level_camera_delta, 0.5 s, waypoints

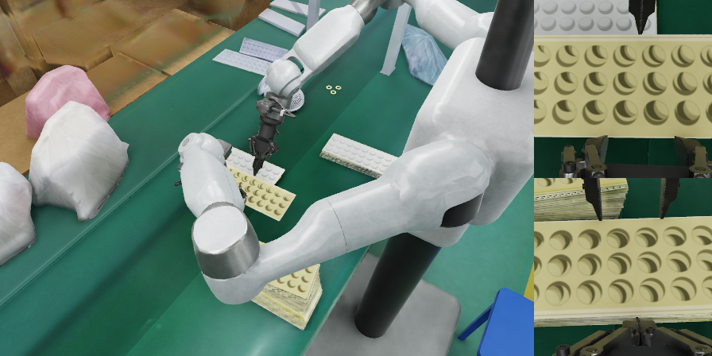R -36 906 780, -27 87 -42, -85 -1 52, 0. L -93 902 682, 18 93 31, 86 0 -51, 63. Camera 1031, 0 76 65, 100 0 0

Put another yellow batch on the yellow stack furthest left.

R510490410492493503500 L530500430502505498501
